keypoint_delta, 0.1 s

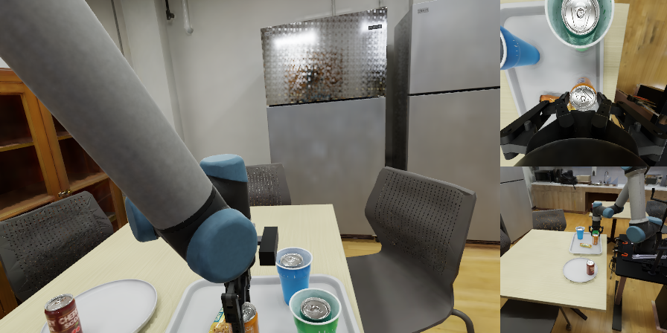R -57 398 467, 0 100 0, -15 0 -99, 59. Camera 503, -2 24 97, 99 10 0

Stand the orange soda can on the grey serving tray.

R492486502502501519497501481
